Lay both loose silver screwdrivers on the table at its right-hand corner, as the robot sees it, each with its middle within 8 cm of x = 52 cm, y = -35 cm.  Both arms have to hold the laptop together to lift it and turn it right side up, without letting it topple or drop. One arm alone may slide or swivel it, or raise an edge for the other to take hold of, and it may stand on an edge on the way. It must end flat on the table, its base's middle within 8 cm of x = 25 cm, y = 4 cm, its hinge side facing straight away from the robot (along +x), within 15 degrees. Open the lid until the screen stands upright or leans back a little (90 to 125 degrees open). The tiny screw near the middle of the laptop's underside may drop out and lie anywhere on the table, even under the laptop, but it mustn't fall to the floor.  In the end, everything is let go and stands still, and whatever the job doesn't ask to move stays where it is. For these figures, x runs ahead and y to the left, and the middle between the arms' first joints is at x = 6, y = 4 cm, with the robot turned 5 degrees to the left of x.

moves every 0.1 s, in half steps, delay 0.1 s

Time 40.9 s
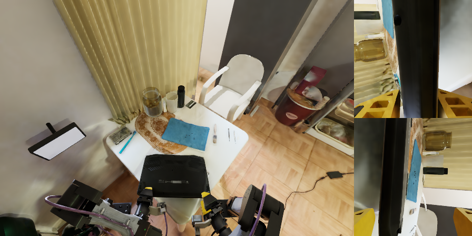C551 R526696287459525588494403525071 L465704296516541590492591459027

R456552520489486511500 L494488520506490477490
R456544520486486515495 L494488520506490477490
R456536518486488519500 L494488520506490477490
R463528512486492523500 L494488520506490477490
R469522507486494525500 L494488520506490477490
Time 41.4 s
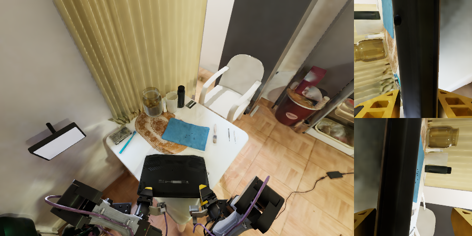C551 R525701295461527588489404525066 L465704296516541590492591459027

R468516495488494525500 L494488520506490477490
R467514489488492525500 L494488520506490477490
R464512482489492525460 L494488520506490477490
R466510483489492525460 L494488520506490477490
R466506483491492525461 L494486518508492479490
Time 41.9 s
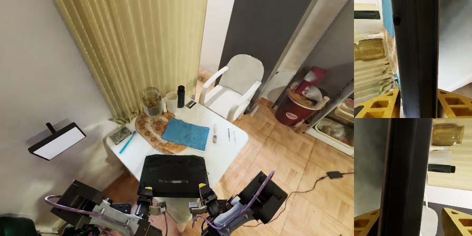C551 R526703298463530588489405528038 L465704297515541590494591459027

R463498484495490526481 L495492514506494480490
R463498484495490526482 L495492514506494480490
R465498485498490524482 L495492514506494480490
R467496485498490524490 L497490512506494482490
R467496485498492522490 L497490512504492482490
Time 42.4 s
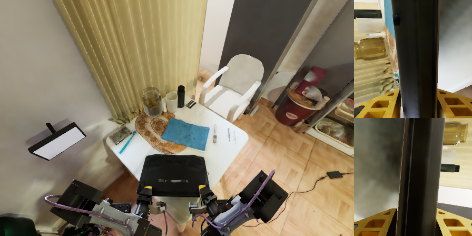C551 R525704298463532587490405530027 L465704297515540590494592461026

R467496485498492522490 L497490512504492482490
R469496485498492522490 L499490510504494482490
R471496485498492520490 L499490508502494482490
R471496487498492520490 L499490508502494480490
R473496487498492518490 L501490506502494480490
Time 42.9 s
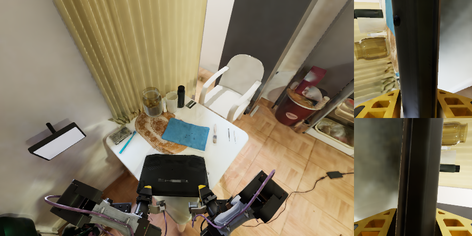C551 R525704297462531587492405531027 L464704298515538591494592462026

R473496487498492518490 L501492506500494480490
R475494488498492516490 L504492504500494480490
R475494488500494516490 L504492502500494482490
R477496488501494514490 L504492502500494482490
R477496488501494514490 L504492502500494482490
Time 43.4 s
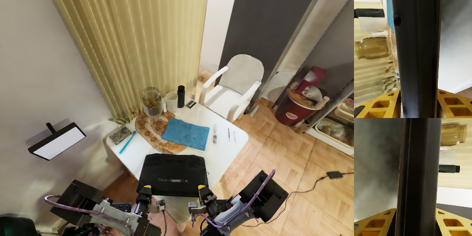C551 R524704297461531587493405531027 L464704298515538591494593463026

R477496488499494514490 L504492502500494482490
R477496488499494514490 L504492500500494482490
R477496488499494514490 L504492500500494482490
R477496488499494514490 L504492500500494484490
R477496488499494514490 L504492500500494484490
R477496486499494514490 L504494500500496484490
R477498486499494514490 L506494501500496484490
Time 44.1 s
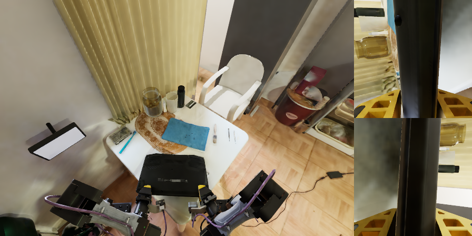C551 R524703298461530587494405530027 L464704299515538591496593463025

R481502488487500527490 L502496500507496493490
R485506488478506540490 L498500502516496502490
R485506488478504538490 L500500502514496503527
R487508489479504534490 L500500502512498503528
R487506489481504530490 L498504500507502511520
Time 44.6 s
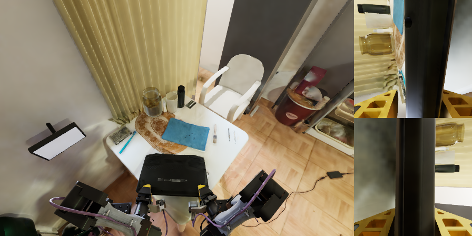C551 R524703298460529587498405531026 L465702299515532594504594467041

R485504488481504528490 L486522497501502526500
R485504488481504526490 L486522497501504530500
R485504488481504526490 L486522497503506532500
R485504486483504526490 L486522497501504530500
R487504489484504525490 L475514488499500532500
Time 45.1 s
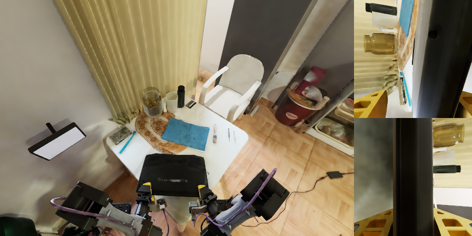C551 R524703297458530586500406533025 L466701299516528595508595471052

R489504491486506523490 L462506480497494532500
R491504491486506521490 L460500462499498548500
R493502493486506521490 L459496450500502562500
R495502491490508517490 L463500444507510597500
R495500491492510515490 L461508446512516624500
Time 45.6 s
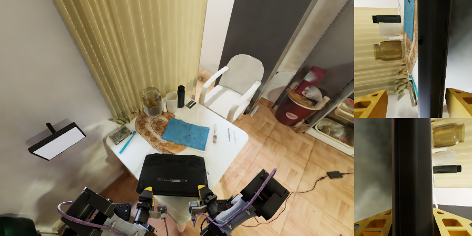C551 R524703297458530586501406533025 L468698293520525595494597476052

R493498485497514510490 L460520458521522655507
R492494481499516506490 L459528466525524673507
R488490475506520499490 L459532472528524682508
R489486471515520489490 L458532474530524684505
R487482467520520482490 L456532476532526684507
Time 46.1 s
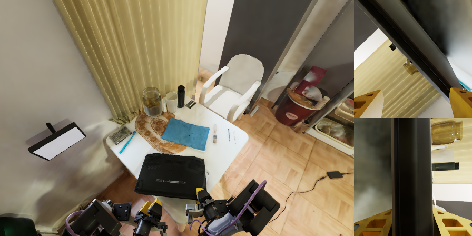C551 R520705293465527590503405530025 L473698282526523594422562507063

R487478465526518476490 L456532480534524684505
R487474465529518471490 L455532484538524685505
R488470463532516465490 L457532486540522685500
R487468465530514461490 L455530492542520685500
R489466467530512459490 L454530496546518685500
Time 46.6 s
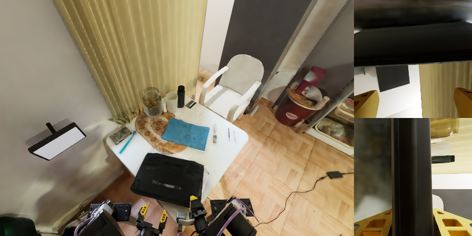C551 R512708285476522595506403524026 L476702275530522593410476535070

R493468473530508457490 L451528503548516684500
R496470480528506457490 L453526507553514680500
R501470486526502458490 L453522511550508664500
R505468492524500458490 L454520514548504647500
R510468497524498460490 L452512515537498614500
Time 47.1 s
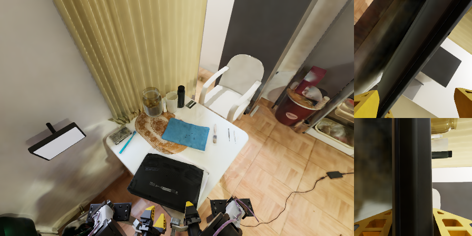C551 R509709281482520596506403522025 L477707274529520594458414531070

R510468497522496460490 L450506517530492587500
R512466499522496460490 L450500517522486564500
R512466499522496460490 L448500517519484554500
R512466499522496460490 L448498517515482548500
R512468499522496460490 L448496517516482546500
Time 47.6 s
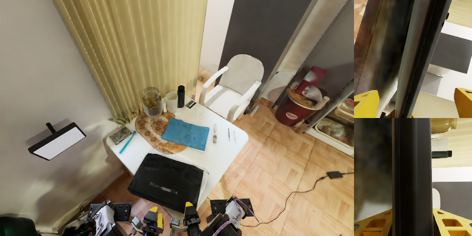C551 R508709281482520596506402521025 L477709274530518594482404524070

R512468499522496460490 L448496517514482544500
R512466499522496460490 L448496517514482542500
R514466501522496462490 L448494517512482539500
R514466503522496462490 L450494517513480535500
R513466507522498464490 L456492516509482529500
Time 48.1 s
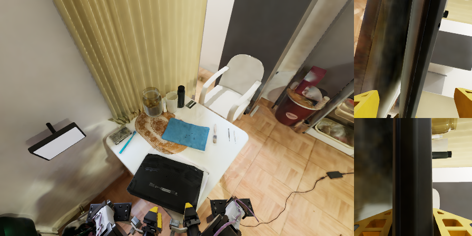C551 R508709280482520596505402521026 L476709275529518594490403521070

R513464509522498464490 L463490512508482523500
R515464512521500466490 L471486509508486517500
R515464512521500466490 L477484508507490513500
R515464512521500468490 L485482507509494511500
R515464514521500470490 L489480505509496511500
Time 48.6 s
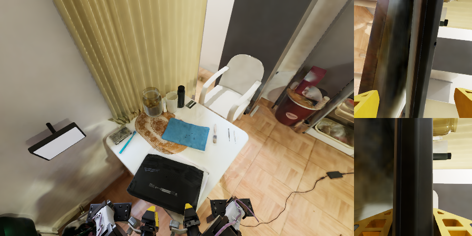C551 R508710279481520596501402520026 L471711276521519596495402521070

R515462514519502472490 L494478503509498511500
R515462514519502474490 L496478504509500509500
R515462514518502476490 L498478504509502509500
R515462514518502476490 L500478504509502509500
R515462514518502478490 L498478504509502509500
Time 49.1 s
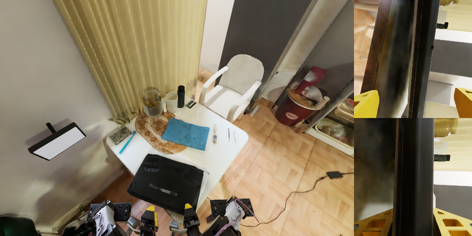C551 R508710279481520596498402520026 L471711276519520596495402521070

R515462514518502478490 L498478504509502509500
R515462514518502478490 L498478504509502509500
R515462512518502478490 L498478504509502509500
R500500500500500500490 L500500500500500500500
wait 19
L505494507502504502500
L511490513506508505500
L517484528507510507493
L523480536507514507493
L526486547506510503494
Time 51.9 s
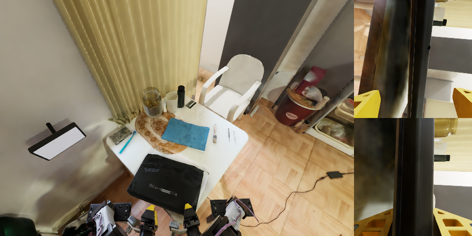C551 R508710279481520596498402520026 L471710278521517596499402518065

L530492547502508498500
L532504543499506492500
L532512541495506489500
L532516541492504483500
L532520539490504479500
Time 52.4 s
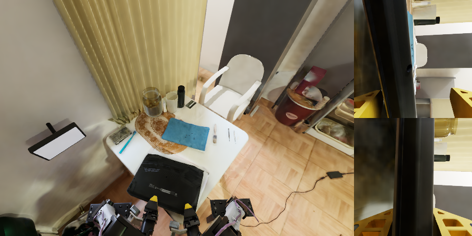C551 R508710279481520596498402520026 L472708288520512597509401510061

L527518531488502477500
L522516522488500475500
L521514510488502475500
L522514504490502475500
L520514500490502475460
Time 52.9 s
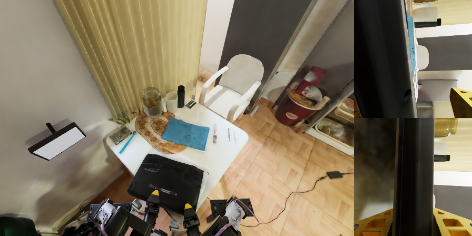C551 R508710279481520596498402520026 L473709293519513597510401511061

L520512500490502475460
L522504500494504479465
L524488502503510490483
L524488502503510490484
L524488502501510488484
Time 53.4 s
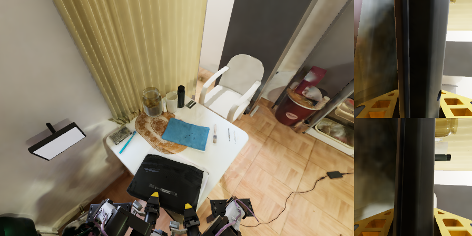C551 R508710279481520596499402520026 L472712293516517597504401516026

L522488502501510488490
L522486502501510488490
L522486502503508486490
L522486502503508486490
L522486502503508486490
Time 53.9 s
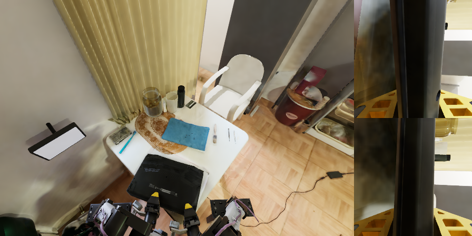C551 R508710279481520596499402520026 L473712293516517597505402517025

L522486502503508486490
L522486502503508486490
L522486502503508486490
L522486502503508486490
L522486502503508486490
L522486502503508486490
L522486502503508486490
L522486502503508486490
R500492502501498494490 L522484502502508484490
R502486504501496488490 L524480504502508482490
R505472511502494480490 L525474507500504476490
R507458515503490472490 L527468507499502472490
R510442523504486464490 L529458511497500466490
R513430529504484458490 L531454511498498462490
R513422535504480454490 L533450513496496459490
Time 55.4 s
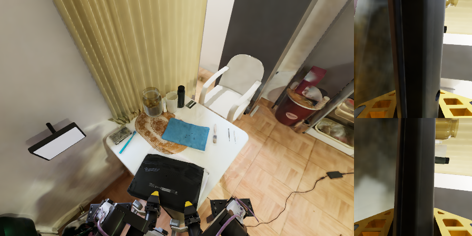C551 R509704281480523595490403521026 L473710294515518597497402519025

R512416537507480452490 L533448513496494459490
R510416539507478450490 L531446515496494459490
R508416539507476450490 L529446515498494460490
R504418541507474448490 L527446515498492460490
R500420540507474448490 L525446514498492462490
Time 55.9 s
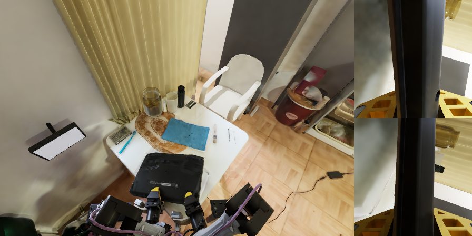C551 R510689288477532592468408524026 L475703297510520597475406522025

R494424540507472450490 L523446516498492464490
R488424539505472450490 L519446516498492464490
R480424538505470452490 L515446515498490464490
R476426538503470452490 L512446517498488464490
R470428537501468454490 L512446517497488466490
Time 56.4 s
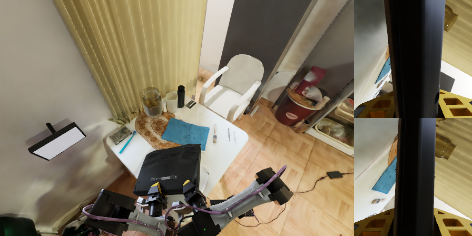C551 R508674298473541587444420520026 L477695301504522597451416521025

R466430539498466458490 L510446519495486467490
R464434541496466459490 L510446521495486469490
R462438542494466461490 L510448521493486471490
R462442542492466463490 L510450523493488473490
R459446544489466467490 L510450525490488475490
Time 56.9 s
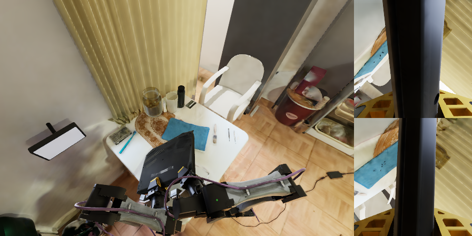C551 R504660307472550582427433515026 L477688306497527596433428518025

R461452546487466469490 L509450527490488477490
R461454546485468470490 L509452529488488479490
R459458548483468470490 L507452531486490479490
R461462550483470472490 L505452533486490481490
R461466550481470472490 L505452535484490482490
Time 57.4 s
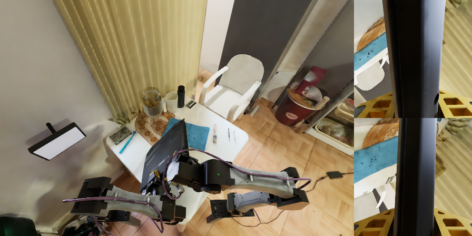C551 R498649319471561574416447511026 L477681312491536593421441515025

R463470551480472474490 L504454537484490482490
R465472553480474476490 L504456537486490483490
R467476551480478478490 L504456537486490483490
R469480545484482482490 L505460533487492485490
R474484542487488489490 L505464531491494487490
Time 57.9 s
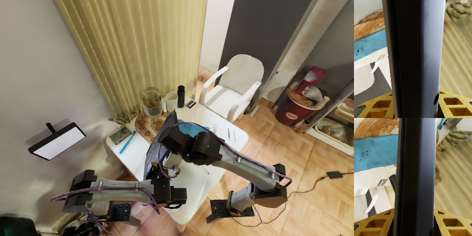C551 R491641331472572564409460505026 L475674319486546588412453510025

R481488534492494495490 L508468525495498491490
R483488532496500502490 L508470521499498492490
R486492523 L509474515
R488494517 L511478511
R491496513499504506490 L511478509
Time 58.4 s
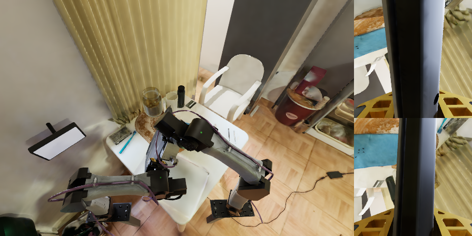C551 R489639335472575560407463504026 L474672321484549586410456509025

R493496513501504506490 L511478509
R493496513501504506490 L511478509
R493496513501504506490 L511478509
R491496511501502506490 L511480509
R491496509501502506490 L511480507504504496490
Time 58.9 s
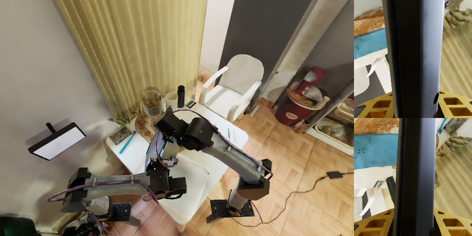C551 R489639336472575560407463504026 L474672322484550585411456509025

R491496509 L509482507507504495490
R489496507 L510482505507502495490
R489496507 L510482505509502495490
R489496507 L510482505509502495490
R489496505 L510482505509502495490
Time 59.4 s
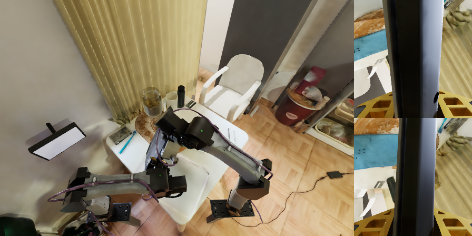C551 R490639336472575560407462505026 L474672322484552584411456510025

R489496505 L510484505509502495490
R489496505 L510484505509502495490
R489496505 L510484505507502495490
R491496505 L508484505507502495490
R492498503 L508484503509502495490
R494498503 L508484503509502495490
R494498501 L508486503509502495490
R494498501 L508486505509502495490
R494498501 L508486505509502495490
R494498501 L506486505509502495490
R494498501 L506486505509500495490
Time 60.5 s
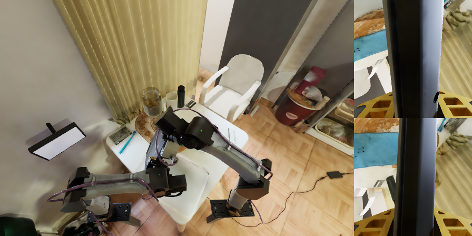C551 R489639337473575560407462505026 L474672322484552584411456510025

R494500499 L506486505509500495490
R494500499 L506486505509500495490
R496500500 L506486505509500495490
R494500499 L506486505509500495490
R496500500 L506486505509500495490
R496500500 L506486505509500495490
R496500500 L506486505509500495490
R494500499 L518482506512496477490
R492502497495502506490 L527476509514492459490
R492502497495502506526 L525476509514492461490
R494502497495502506526 L523476508514492463490
R494500497495502506520 L523476506514492463490
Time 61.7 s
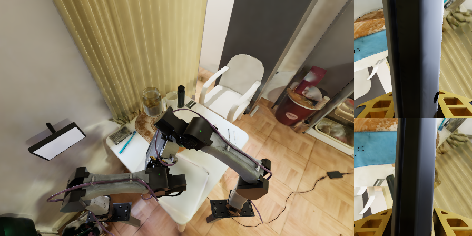C551 R488640337474575561407464504050 L474672322484553584411455512025

R502492496495502510500 L521476508514490461490
R505488494495502510500 L521476508514488459490
R505488494495502510500 L521476508514488459490
R514484483495502508500 L519476508514488459490
R523480470494504503500 L519476508514488461490
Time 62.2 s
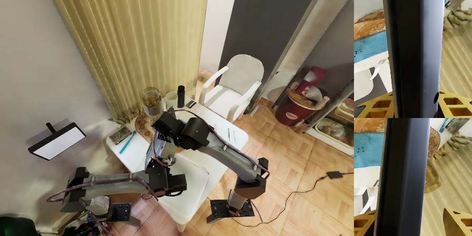C551 R488641337474575560407464505051 L475672322485553584411455512025

R534452445499500508500 L519478508514488461490
R544424422503496510500 L519480508513488465490
R560390397510486521500 L517484508513490469490
R579362389517482532500 L517486508513492473490
R607356388518478538500 L517488508512492477490
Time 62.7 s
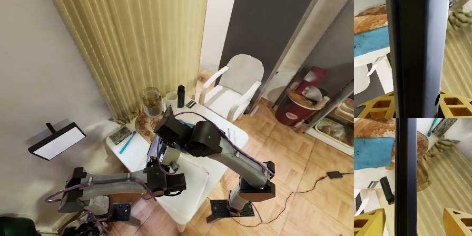C551 R490629325464571560410456498051 L475670322486553584408461510025

R618358385518474544500 L517490508510494479490
R637376397513476548506 L515490510508494481490
R649392412511480547506 L515490510508496483490
R630426428502482542507 L511488513504494482490
R605450436494482540500 L507488515502494482490
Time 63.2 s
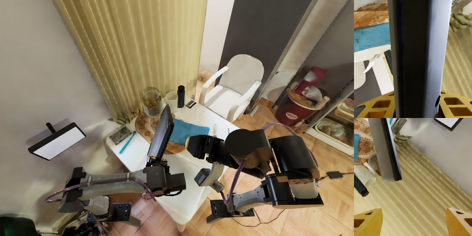C551 R515599299426543552438427472057 L475669323486552584406465506025

R529502434490486517507 L504486519500492480490
R471538429490492501505 L500486520500490480490
R404584430498510478506 L500488520500490482490
R370610429507522465500 L500488518500492484490
R360628434516530461500 L500492516499494486490
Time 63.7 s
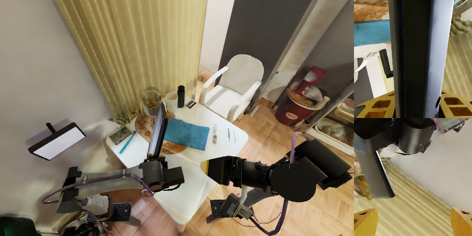C551 R511605282420544540443425467066 L472667326485555582404474500025

R364634436522532464500 L500492516499496488490
R382640452525534470505 L500494516499496490490
R395636466528538477505 L503496514499496492490
R407642485534540481500 L503496514499498494490
R410652495540540482500 L503498514498498496490
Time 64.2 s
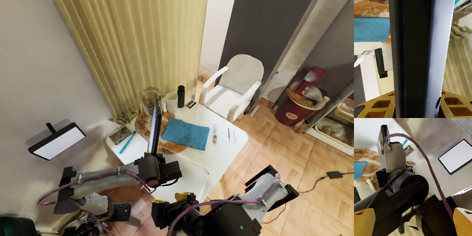C551 R486634270442556559419451468070 L470666327484557581402479496025

R422664518548542483500 L501498514498498496490
R430662537552542485500 L501498514498498496490
R442652575557542490500 L501500512
R450640598563540492500 L501500510498500498490
R462610619560536498500 L503500510
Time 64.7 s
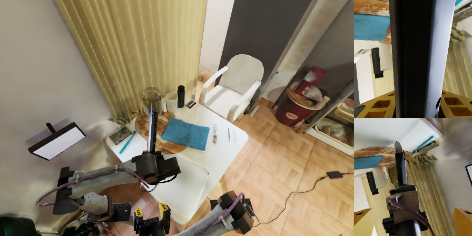C551 R469674275472542586405474481070 L469665329484558580402484492025

R468584625558532500500 L505502511
R481548607546524499500 L507502509
R488522583535516495500 L507502507500504504490
R496494546525506494500 L509502507500506504490
R500478520519498492500 L509502507500504504490
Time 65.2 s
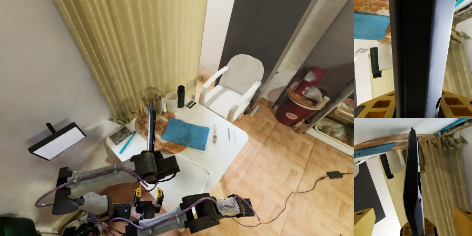C551 R464690296490524597403474497071 L468665329484559579402485491025

R503478506517496488500 L509502507500506504490
R506482505515496485500 L509502507500506504490
R504484504514496483500 L508504505502504504490
R504488504514494481500 L508504503
R506492505512496483500 L506504503
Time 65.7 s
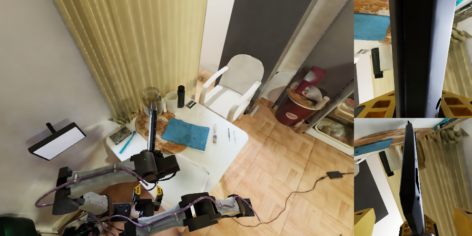C551 R463688296490520597404473495071 L469664330484559579402484493025

R506494503510496485500 L506504503
R508496503507498487500 L506504503
R508496503503498488500 L506504503
R510496503503500488500 L504504502
R510496501501500488500 L504502502
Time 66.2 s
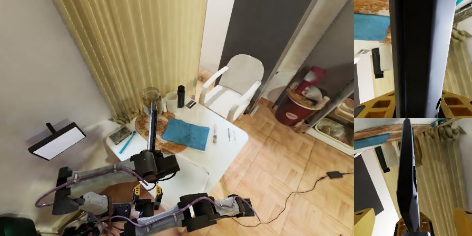C551 R463688296488517598403475493071 L469664330484559579402484493025

R510496501501500488500 L504504502
R510496501501500490500 L504504502
R510496501501500490500 L504502502
R510496501501500490500 L504502502
R510498503500498484500 L504502502
R510500505498494478500 L504502502
R512500517496492478500 L504502502
R505494527493492489500 L504502502
R486488537488494515500 L504502502
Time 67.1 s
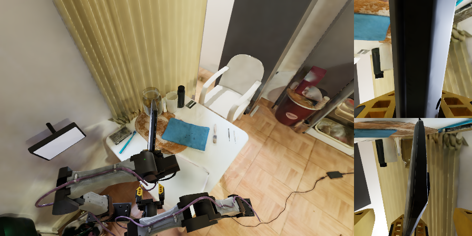C551 R468690298489517598401502488071 L469664330484559579402484493025

R467492547487498533500 L504502502
R461502552488500539496 L504502502
R457508552490502539500 L504502502
R464502541492502539500 L504502502
R474498540492506539500
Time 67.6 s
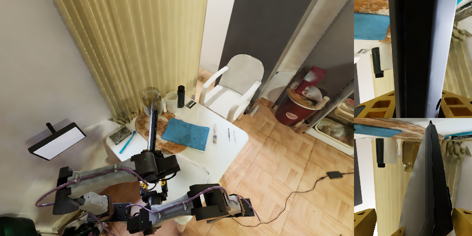C551 R469692305488519597401506487068 L469664330484558580402483493025

R480494536492508539500
R480488524492506537500
R480482518492504537460
R480482516492504537460
R486480517493504533460 L494504497
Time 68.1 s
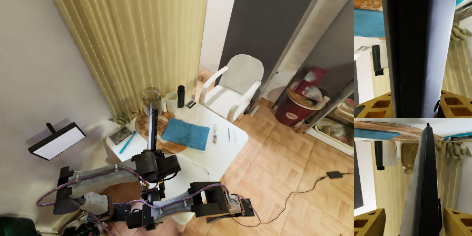C551 R467694308488520597401500487030 L470664331485557581401487491026

R494478518495506526479 L492504497495504508490
R498480518496506522482 L492504497495504508490
R498480518500506516483 L492504497495504508490
R498478518500504516483 L492504497495504508490
R498478518503504514490 L492504497495504508490
